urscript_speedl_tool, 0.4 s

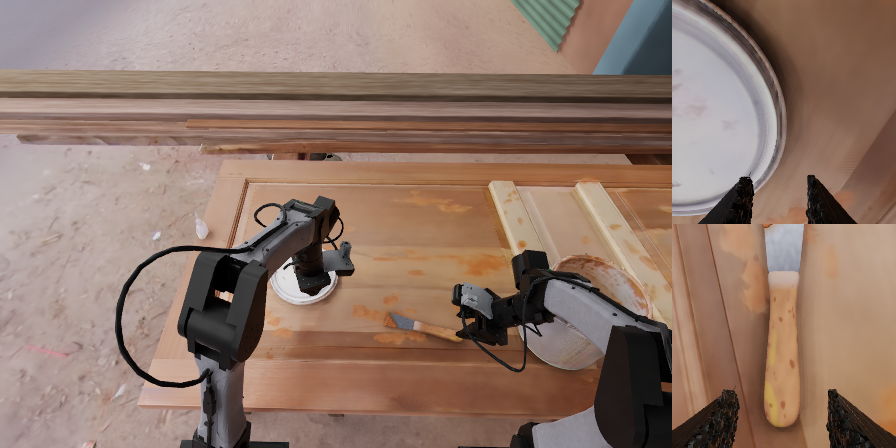R 280 744 343, -55 82 15, 28 2 96, 46. L -58 733 432, -1 100 0, 33 0 -95, 28. Camera 809, 0 76 65, 100 0 0

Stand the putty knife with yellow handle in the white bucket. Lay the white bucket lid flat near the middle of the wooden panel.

speedl(in_tool([0.000, 0.025, 0.046, -0.09, 0.03, -0.08]), a=5) # right
rq_move(132) # right
speedl(in_tool([0.028, -0.003, 0.083, 0.06, 0.06, -0.01]), a=5) # left
rq_move(178) # left
